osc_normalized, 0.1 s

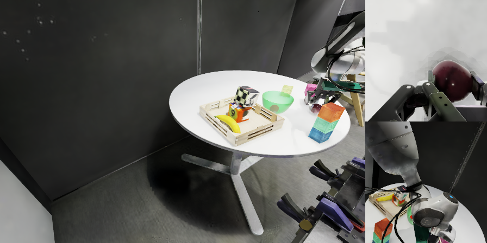R 452 -472 27, 0 0 -100, 78 62 0, 50. Camera 215 545 525, 67 -47 -57, -59 -81 -4

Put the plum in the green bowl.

[0.009, 0.007, 0.082, -0.005, -0.009, -0.002, 0.79]
